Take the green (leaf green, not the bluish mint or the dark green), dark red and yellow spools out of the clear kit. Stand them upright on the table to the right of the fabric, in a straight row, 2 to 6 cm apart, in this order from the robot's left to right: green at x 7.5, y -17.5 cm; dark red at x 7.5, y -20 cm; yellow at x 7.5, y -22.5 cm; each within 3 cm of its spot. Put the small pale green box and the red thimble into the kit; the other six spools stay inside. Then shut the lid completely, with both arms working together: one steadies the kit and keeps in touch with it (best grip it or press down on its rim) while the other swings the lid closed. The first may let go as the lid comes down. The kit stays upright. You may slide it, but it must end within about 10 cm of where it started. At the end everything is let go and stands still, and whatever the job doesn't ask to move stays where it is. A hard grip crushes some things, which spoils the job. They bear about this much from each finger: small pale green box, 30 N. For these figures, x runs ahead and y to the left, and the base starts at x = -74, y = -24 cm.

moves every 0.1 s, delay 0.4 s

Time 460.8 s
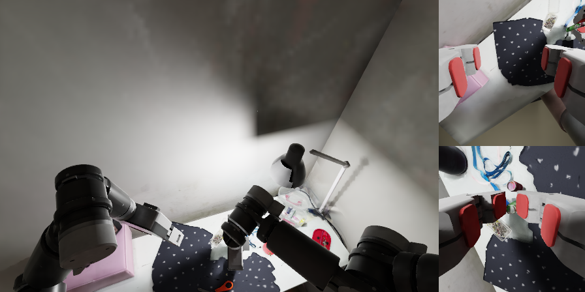C546 R518714320509596525495526403018e560601266 L456668315507598521593501463105e421613268 E500547

R499501499
R499502500
R499503500
hold
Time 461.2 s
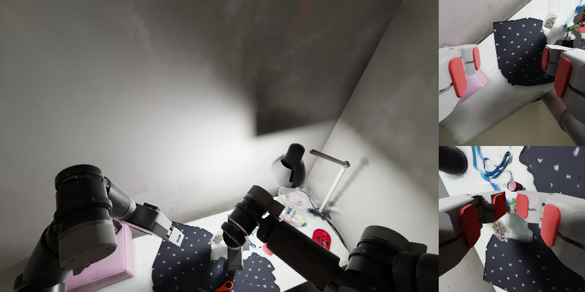C546 R518714320509596525495526403018e560601266 L456668315507598521593501463105e421613268 E500547

R500501499
R500502500
R500503500
R500502499
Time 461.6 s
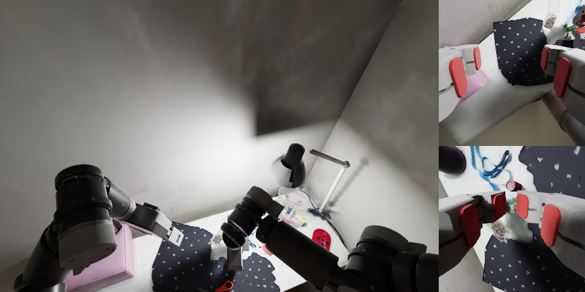C546 R518715320509596525495526403018e560601266 L456668315507598521593501463105e421613268 E500547

hold
hold
hold
hold
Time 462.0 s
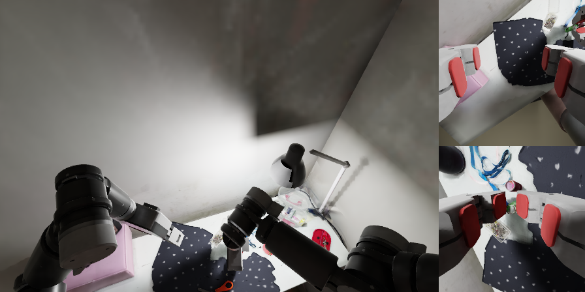C546 R518716320509596525495526404018e559601266 L456668315507598521593501463106e421613268 E500547

hold
hold
hold
hold
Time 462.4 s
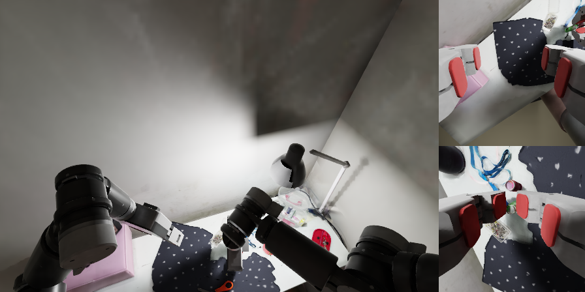C546 R518716320509596525495526404018e559601266 L456668315507598521593501463104e421613268 E500547

hold
hold
hold
hold
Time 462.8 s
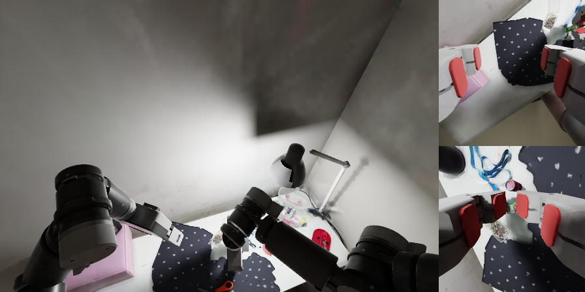C546 R518716320509596525495526404018e559601266 L456668315507598521593501463105e421613268 E500547

hold
hold
hold
hold
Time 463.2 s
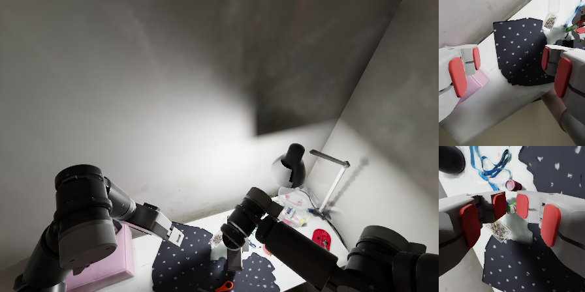C546 R518716320509596525495526404018e559601266 L456668315507598521593501463106e421613268 E500547

hold
hold
hold
hold
